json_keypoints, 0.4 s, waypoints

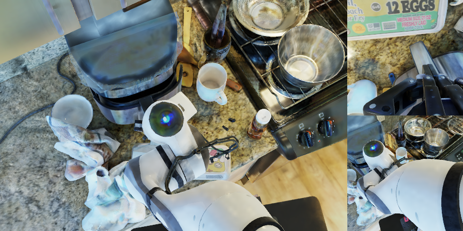R 424 156 157, 25 5 -97, 27 96 12, 1. Camera 78 173 1284, 32 -6 -95, -18 -98 0
{"arm": {"points": [393.8, 150.0, 273.4, 421.3, 146.1, 156.2, 426.9, 166.1, 158.7]}}

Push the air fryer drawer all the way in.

{"arm": {"points": [408.4, 153.1, 272.1, 435.5, 149.1, 154.8, 441.2, 169.5, 157.4]}}
